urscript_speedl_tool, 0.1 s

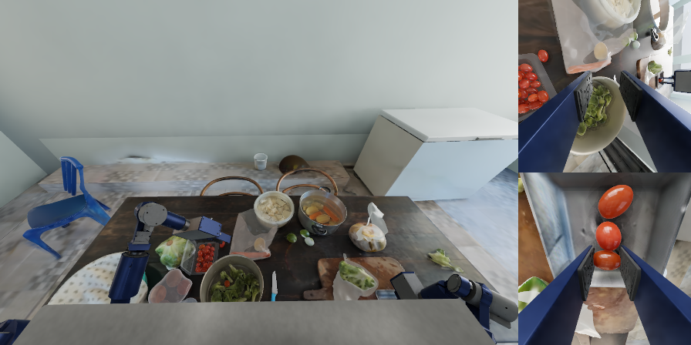R 514 803 142, 1 100 1, 2 1 -100, 27. L -137 630 333, 59 79 15, 80 -56 -21, 33. Base. Camera 858, 0 65 76, 100 0 0

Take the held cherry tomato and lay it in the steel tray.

speedl(in_tool([0.001, -0.003, 0.017, 0.02, 0.01, -0.01]), a=5) # right
rq_move(180) # right
speedl(in_tool([0.000, 0.000, 0.000, 0.00, 0.00, 0.00]), a=5) # left
rq_move(156) # left
set_base([0.000, 0.000, 0.00])
